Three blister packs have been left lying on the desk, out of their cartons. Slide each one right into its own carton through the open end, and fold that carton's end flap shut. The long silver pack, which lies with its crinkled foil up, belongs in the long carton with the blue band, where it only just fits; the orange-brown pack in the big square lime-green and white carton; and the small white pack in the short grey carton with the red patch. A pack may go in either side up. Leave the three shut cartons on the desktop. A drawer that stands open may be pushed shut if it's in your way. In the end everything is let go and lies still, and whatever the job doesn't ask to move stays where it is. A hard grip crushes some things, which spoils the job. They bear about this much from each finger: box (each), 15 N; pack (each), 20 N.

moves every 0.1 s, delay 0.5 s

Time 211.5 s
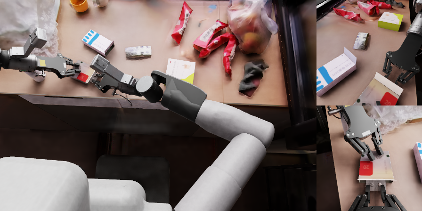C572 R439689335421550536541500591020e562641272 L426685343574564520527500404021e342616260

R510490499497500491500
R506488502499501494500
R502490503
R499492502
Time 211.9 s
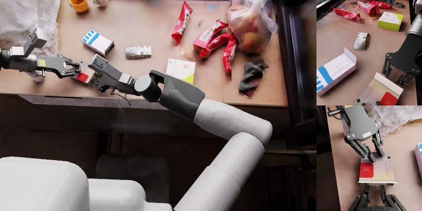C572 R441689334423553535541501591020e561640273 L426685343574564520527500404021e342616260

R499495502
R499495502
R499495502
R500495503
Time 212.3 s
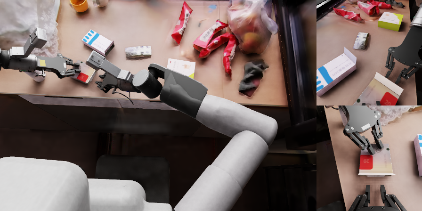C572 R444687333429562533542501591020e562636273 L426685343574564520527500404021e342616260

R500497502
R500498501
hold
hold
hold
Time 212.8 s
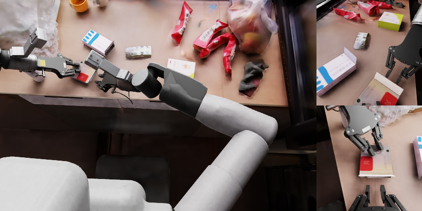C572 R444687334429562533542500591020e562636274 L426685343574564520527500404021e342616260

hold
R500490501498500494500
R500481500495499489500
R489474506496499490500
R482479509497499492500
R481493508499499495500
R485504506
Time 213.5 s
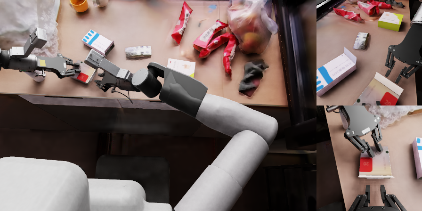C572 R445687333431565532542501591020e560634275 L426685343574564520527500404021e342616260

R497512500
R505513496
R507514495
R506514496
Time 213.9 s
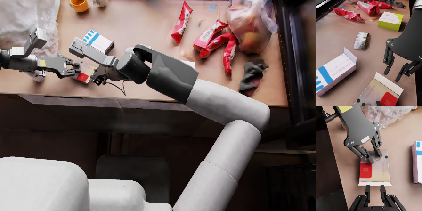C572 R440679336439574528541500591020e554629281 L426685343574564520527500404021e342616260

R504515496
R502515497
R500514498
R498512499
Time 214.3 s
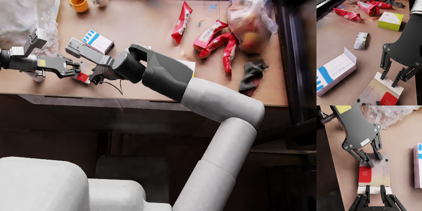C572 R440683336439574528541499591020e552630282 L426685343574564520527500404021e342616260

R496508500
R494505500
R496503500
R498502499
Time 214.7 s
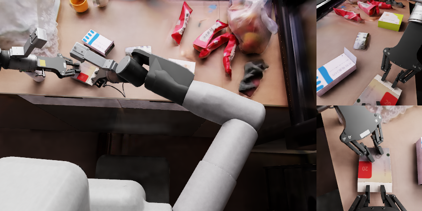C572 R441687336439574528541499591020e552631281 L426685343574564520527500404021e342616260

R499502499
R499502499
R499502499
hold
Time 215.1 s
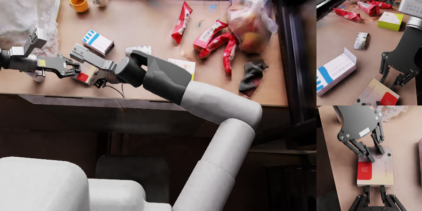C572 R439689336439574528541500591020e551632282 L426685343574564520527500404021e342616260

hold
hold
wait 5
R506488498
R512476496
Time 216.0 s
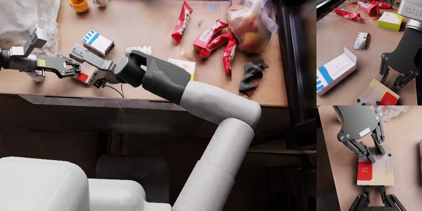C572 R439689336439575527541500591020e552631281 L426685343574564521527500404021e342616260

R525474509501497501514 L500489501500499500500
R534482519501494501514 L500478503
R543491528501495499524 L501475528501488499500
R542494528502495499516 L502479553502479499500
R543495529502495499524 L503487553502480500500
R545496530501496499516 L503490547501483500500
R553495536501495500513 L503492533500487499500
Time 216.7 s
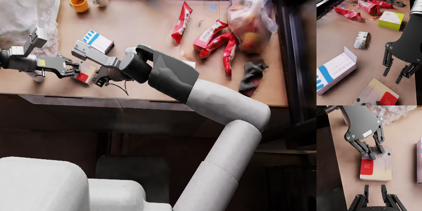C572 R446682337437574523535501594031e556628279 L425683343573565520528499404021e343615261

R561494539501493500506 L503492523501490499500
R559495539500494499500 L502494511501495499500
R550495535501494499500 L502495504
R535496525501495499500 L501495502
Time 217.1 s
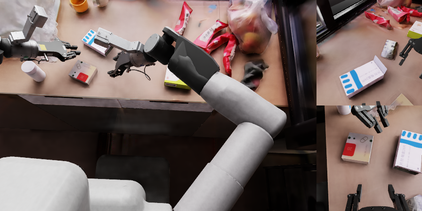C572 R462680346435574518526500597060e559623277 L425678363564565541554500416021e346614265

R525498518500497499500 L502495502
R511500508 L502495501
R504501504 L502495501
L501496501
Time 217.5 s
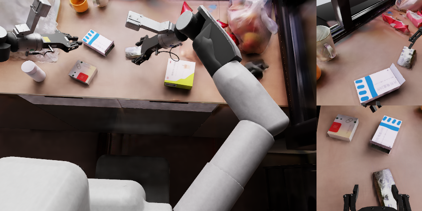C572 R483678360433574510514500599065e557621278 L425677368560565546561500421021e348614268

L501497501
L501498500
hold
hold
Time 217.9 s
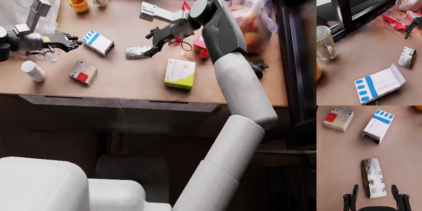C572 R489678364433574508511500599065e553621281 L425677369561564547561500421021e348614268

hold
hold
R502512501
R504524503
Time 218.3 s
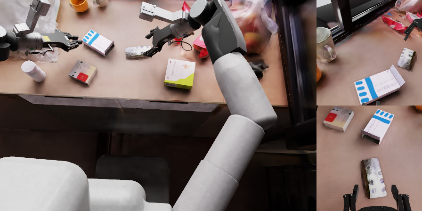C572 R489678364433574508511500599065e552622282 L426676369561564547561500421021e348614268

R503530502
R500527501
R499516496500500500496
R499507491
R500501489500500500492
R500500489500500500494
R500501494e505493497
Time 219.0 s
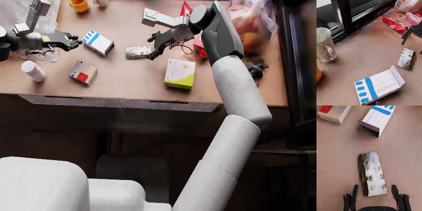C572 R490687365433574508511499599065e552624282 L426676369561564547561500421021e348614268

R501503499e500493500
R502503500
R501503500
R501502500
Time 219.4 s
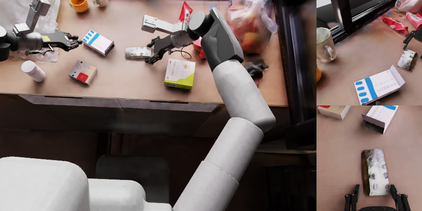C572 R490689361433574508511499599058e554625280 L426676369561564547561500421021e348614268

R501502500
R501503500
R501503500
R501502500
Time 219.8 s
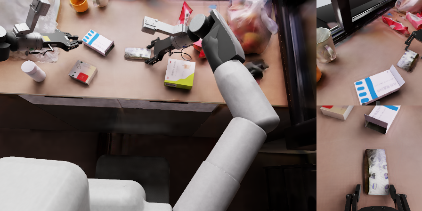C572 R490689361433574508511499599057e555623280 L426676369561564547561500421021e348614268

R501502500
R501502500500500499495
R501502500500500499495
R501502500500500500493
R501503500
R501503500500501500491
R501503500500501499493
R501503500500500499495
R501503500
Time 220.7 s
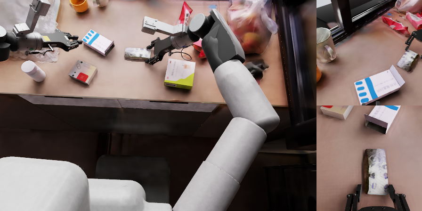C572 R490689361433574508511499599052e555623280 L426676369561564547561500421021e348614268

R501503500
R501503500499500500506
R501503499
R501503499
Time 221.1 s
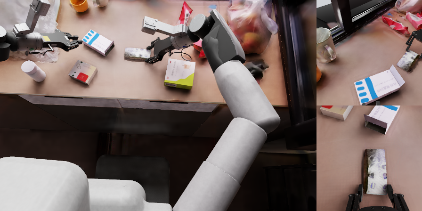C572 R490689361433574508511499599048e555623280 L426676369561564547561500421021e348614268

R501503499
R501503499
R501495499
R501487499
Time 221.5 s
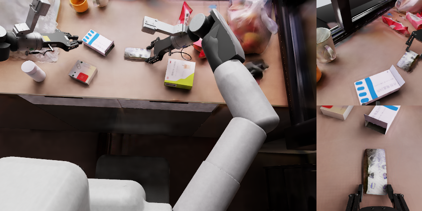C572 R490689361433574508511499599047e555623280 L426676369561564547561500421021e348614268

R494483494500508500500
R486481490501516500500
R476485477501519501500
R470489472501522501500
R473494473500518501500
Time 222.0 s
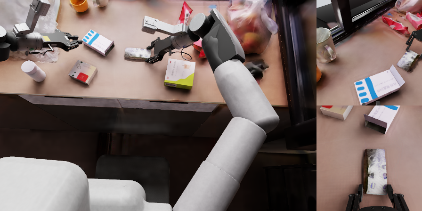C572 R491688361433574507511500599047e557623278 L426676369561564547561500421021e348614268

R479496478499514501500
R486502490499509501500
R487506496500503501500
R491509502
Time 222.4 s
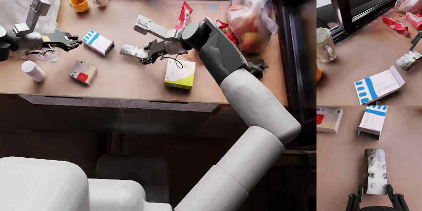C572 R482684354440575530543499590047e565621271 L426676369561564547561500421021e348614268

R491508502
R495504502
R497500500
R498498501
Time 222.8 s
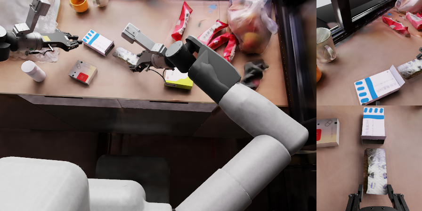C572 R477686351444575536554500584047e568623269 L426676369561564547561500421021e348614268

R498498501
R498498501
R499498500
R499498500
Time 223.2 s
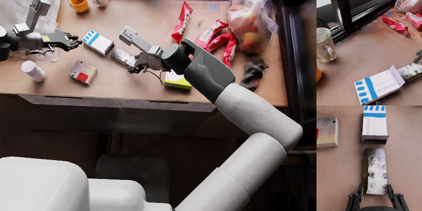C572 R475688351444575536553500585047e567624270 L426676369561564547561500421021e348614268

R499498500
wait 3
R496499502 L505501505500506500500
R491499505 L511502509500511500500
R490499506 L517506516500518501500
R492500505 L522509518500523501500
R491501506 L519513518500519502500
R489502507 L514516515500514502500
R485502509 L507517508500507501500
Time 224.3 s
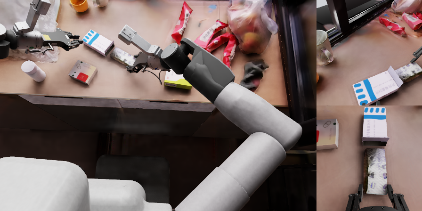C572 R474687352443574536553500585047e566624271 L428675370565563542554500416021e352614272

R482502511 L501518505
R480502512 L499514501
R480502512 L500509500
R480502512 L500505499
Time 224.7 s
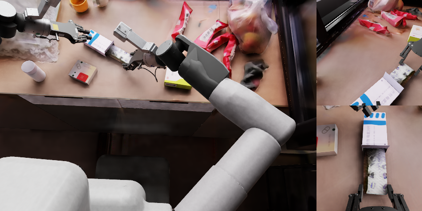C572 R470687355443574536553500585047e562624274 L436678376574564522528500404021e363616283

R480502512 L500503499
R482502511 L500502499
R485502510 L499502500
R491502505500501500514 L499502500
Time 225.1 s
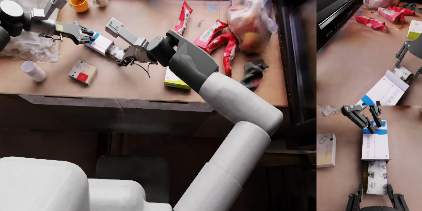C572 R462687360443574536553500585047e555625280 L437683377574564521527500404021e368619286

R497501501 L500502500
R500502499500500500505
hold
R506501497503500505500
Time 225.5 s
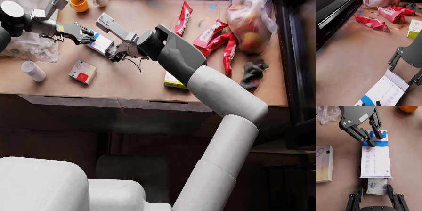C572 R456688364443574536553500585047e550625283 L437683377574564521527500404021e368619286

R511500493506500510500
R515503492506501510494
R512504493505501509494
R506504496505500508488
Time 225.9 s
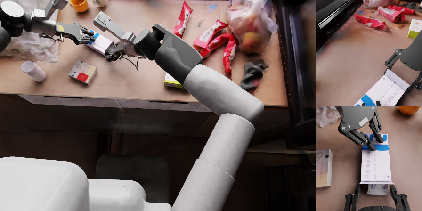C572 R455687364442573537554500584057e551627282 L437684377574564521527500404021e368619287

R504505498504500507488
R501504498503500507488
R501504499504500507488
R501506499503500504488
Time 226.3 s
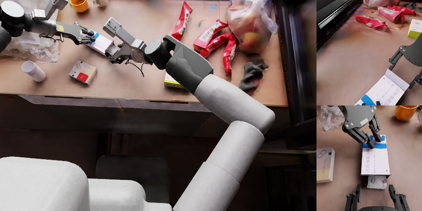C572 R458687362434562543554500584052e557630278 L437684377574564521527500404021e368619287

R501508498500500502488
R500505499500500501489
R501503500500500500493
R501502500
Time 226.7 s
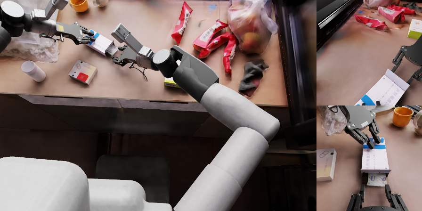C572 R459688362427551547554500584033e561634275 L437684377574564521527500404021e368619287

R501502500
R501502500
R501502500
R501501500
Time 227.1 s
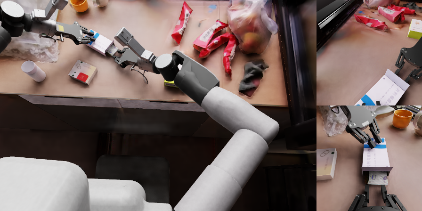C572 R459689361427549547554500584021e561636274 L437684377574564521527500404021e368619287

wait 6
R496500503
R490500507
R486499508
R484499506
R485499505
R486499505
R496499499
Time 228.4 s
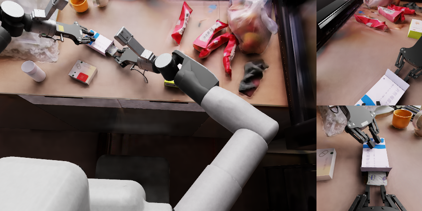C572 R458689363427550547554500584020e560636275 L437684377574564521527500404021e368619287

R506499493499500500500
R511495491497500495500
R512492492494500491500
R507490495495500492500
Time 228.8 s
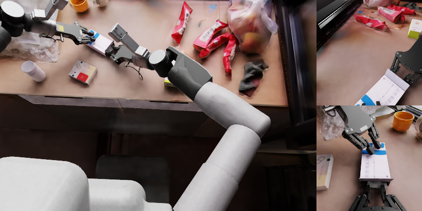C572 R453689366427550547554500584020e557636277 L437684377574564521527500404021e368619287

R503488497498500495500
R499491499
R497494500
R497496500
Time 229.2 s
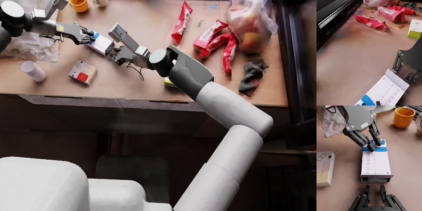C572 R458689362432559544555500584020e558633277 L437684377574564521527500404021e368619287

R497496500
R497496500
R497497500
R498497500
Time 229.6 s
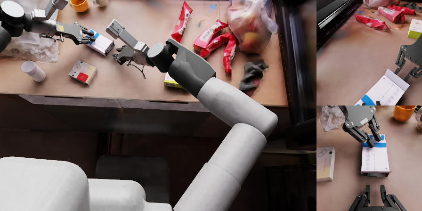C572 R459687362435562543555500584020e558630277 L437684377574564521527501404021e368619287

R498498500
hold
hold
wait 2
R500490501497499496500
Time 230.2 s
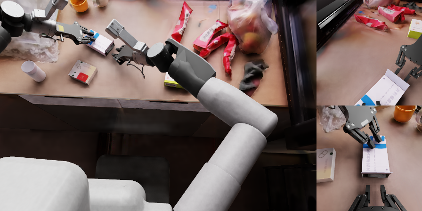C572 R458686362434562543554500584020e558630278 L437684377574564521527501404021e368619287

R499479502494499492500
R494470507495499490500
R489470509495499490500
R484483511498500495500
R481496514
R493511505
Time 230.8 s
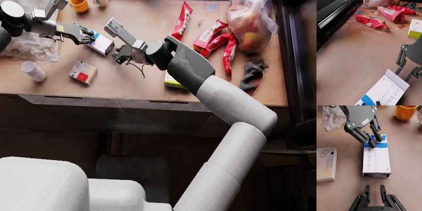C572 R458684362437568539554501584020e555627279 L437684377574564521527501404021e368619287

R503515497
R511516494
R511515494
R508516495
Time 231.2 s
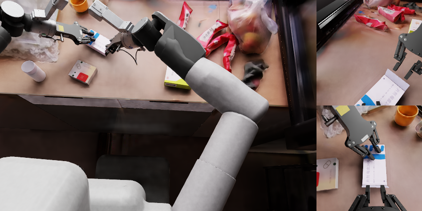C572 R453676366443574537554500584020e548621284 L437684377574564521527501404021e368619287

R506517497
R503517498
R501517499
R499515501
